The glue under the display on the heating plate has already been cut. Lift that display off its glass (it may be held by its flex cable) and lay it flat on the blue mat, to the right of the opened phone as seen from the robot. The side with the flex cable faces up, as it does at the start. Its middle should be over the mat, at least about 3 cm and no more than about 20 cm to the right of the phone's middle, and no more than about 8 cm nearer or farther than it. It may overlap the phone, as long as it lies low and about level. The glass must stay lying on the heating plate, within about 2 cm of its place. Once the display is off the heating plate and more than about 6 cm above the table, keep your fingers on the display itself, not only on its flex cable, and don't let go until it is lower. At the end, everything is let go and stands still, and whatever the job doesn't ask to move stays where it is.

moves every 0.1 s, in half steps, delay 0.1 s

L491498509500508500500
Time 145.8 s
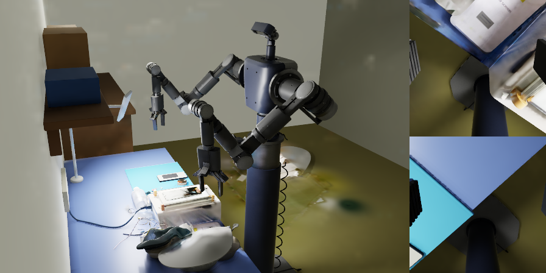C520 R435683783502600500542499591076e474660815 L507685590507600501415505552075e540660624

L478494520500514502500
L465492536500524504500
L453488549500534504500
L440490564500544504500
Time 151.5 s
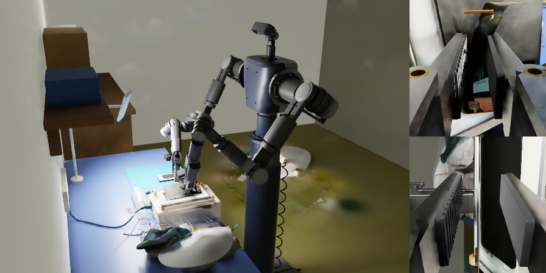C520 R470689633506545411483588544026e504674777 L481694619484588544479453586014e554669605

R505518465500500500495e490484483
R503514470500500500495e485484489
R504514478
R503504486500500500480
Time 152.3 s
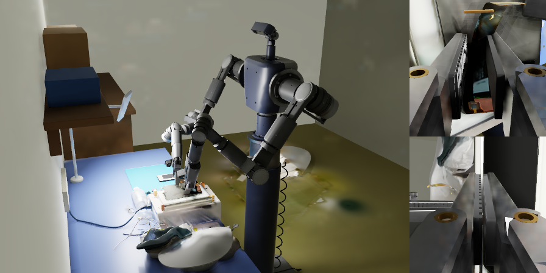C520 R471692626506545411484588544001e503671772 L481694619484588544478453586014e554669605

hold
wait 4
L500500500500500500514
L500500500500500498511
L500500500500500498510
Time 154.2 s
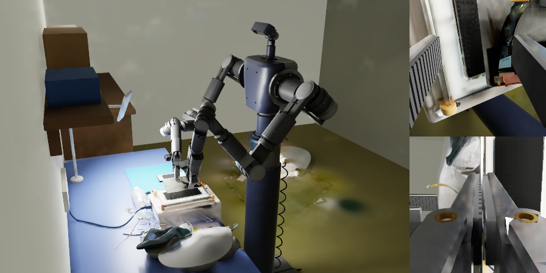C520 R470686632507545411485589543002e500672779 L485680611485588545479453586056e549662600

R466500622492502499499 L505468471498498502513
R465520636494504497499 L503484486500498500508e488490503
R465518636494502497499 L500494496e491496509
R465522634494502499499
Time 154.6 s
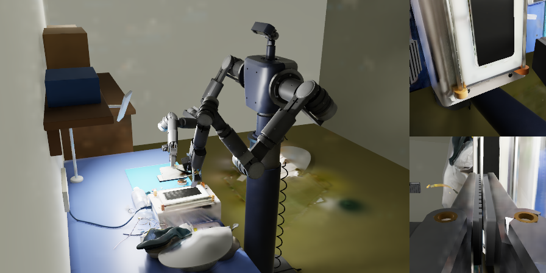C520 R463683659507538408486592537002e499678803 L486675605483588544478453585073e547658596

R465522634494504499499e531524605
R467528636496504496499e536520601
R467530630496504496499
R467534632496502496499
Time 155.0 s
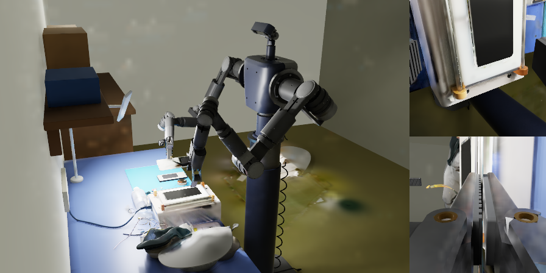C520 R456687686506533406488594532002e504682824 L486675605483588544478453585073e547658597

R467540632
R467548630498502498499
R468552628e539500564
R470562622e533500553
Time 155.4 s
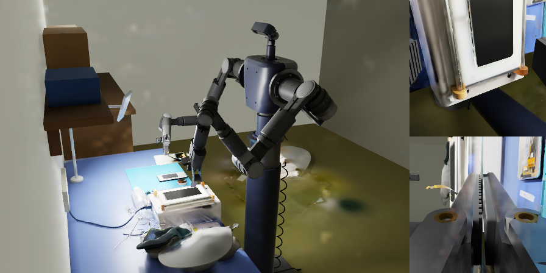C520 R450694713506530405488595529002e509682840 L486675605483588544478453585073e547658597

R469562616
R471564617
R471566617
R477566591
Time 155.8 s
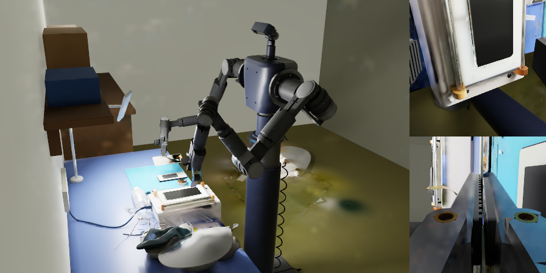C520 R445707737506530405488595529002e513681848 L486675605483588544478453585073e547658597

R482566564e508504499
R491552531e507510485
R497538506 Le495500509
R500518498 Le495500509
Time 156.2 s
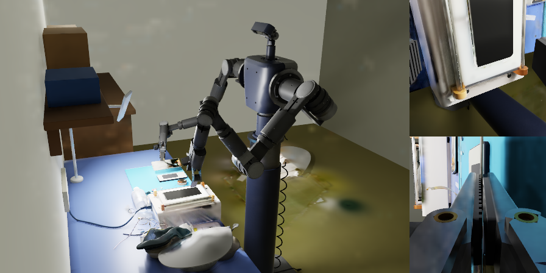C520 R442718745506531405489595530002e514681849 L486675605484588544478453586073e547658597

R500504498
R500500500
hold
R500508500
R500516500500500498499
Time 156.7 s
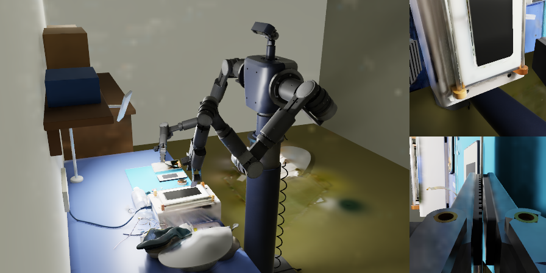C520 R442720745505531405489595530002e514681848 L486675606484588544478453586073e546658598

R500518500
R498518498
R498512498500500498514
R498502500500500498512
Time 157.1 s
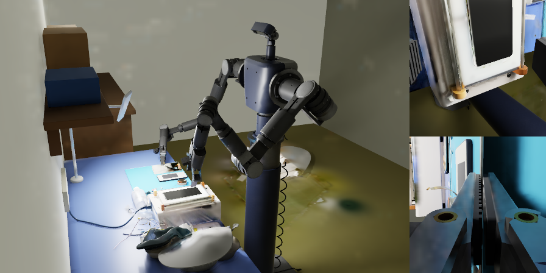C520 R442723745506531405490595530002e514682847 L486675606484588544478453586073e546658598

R500500500500500500510
hold
hold
hold
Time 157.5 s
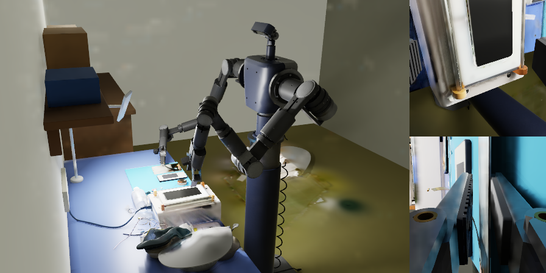C520 R442723745506530405490595530012e514682847 L486675606484588544478453586073e546658598

R501500510
R500500522
R499502528
R497502528
R497494530500500500506
R497488534500500500506
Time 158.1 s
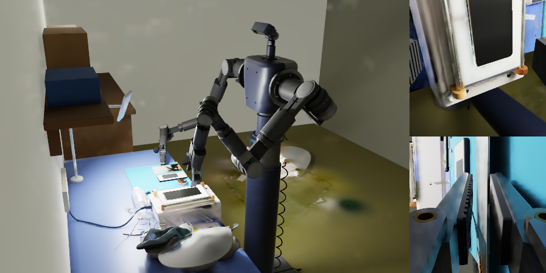C520 R442722750506530405490595529013e514681849 L486675606484588544478453586073e546658598

R496462537500502500529
R496436539500502500526
R498430536502500502540
R500432536502498502526
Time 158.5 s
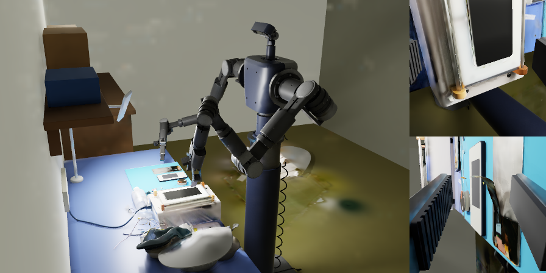C520 R441711758505530405491595529049e515678856 L486675606484588544478453586073e546658598

R499450528500498502525e502492518
R498470518500500502512e503498506
R499484506500502500507
R500496502
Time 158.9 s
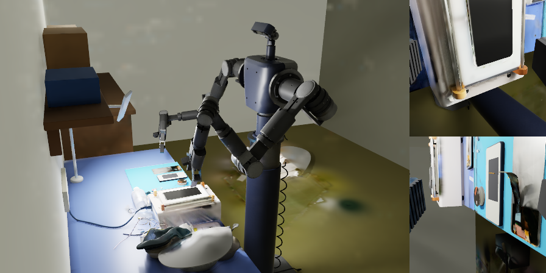C520 R441703762506530405490595529073e515676860 L486675606484588544478453586073e546658598

hold
hold
hold
hold
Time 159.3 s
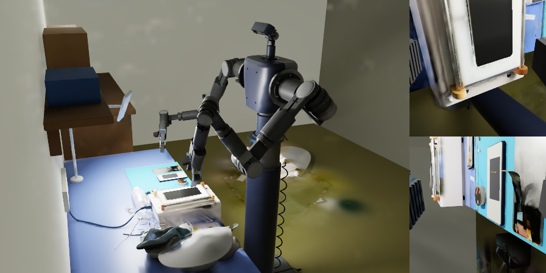C520 R441703762506530405491595530073e515676860 L486675606484588544478453586073e546658598

hold
hold
hold
hold
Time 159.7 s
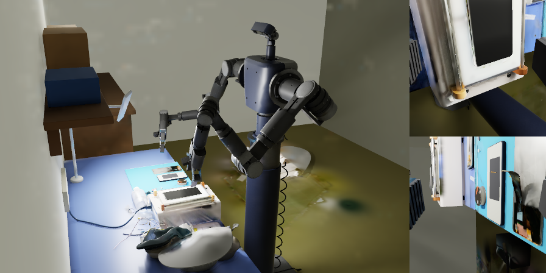C520 R441703762506530405491595530073e515676860 L486675606484588544478453586073e546658598

hold
hold
hold
hold
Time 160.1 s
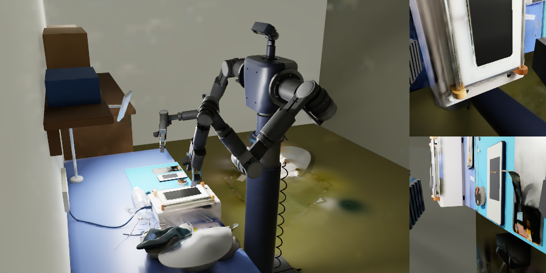C520 R441703762506530405491595530073e515676860 L486675606484588544478453586073e546658598

done
